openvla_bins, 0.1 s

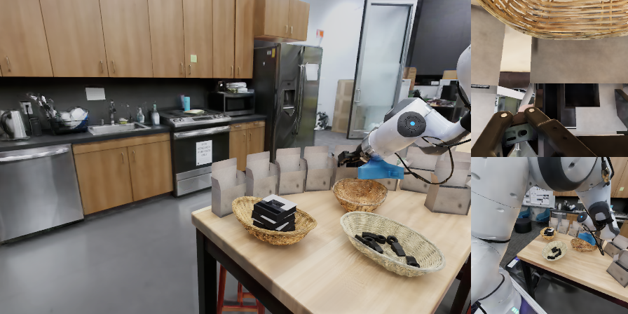R 438 23 979, -2 32 95, -100 0 -3, 72. Camera 423, 1 -95 -31

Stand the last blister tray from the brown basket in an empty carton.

128 128 128 128 128 128 186
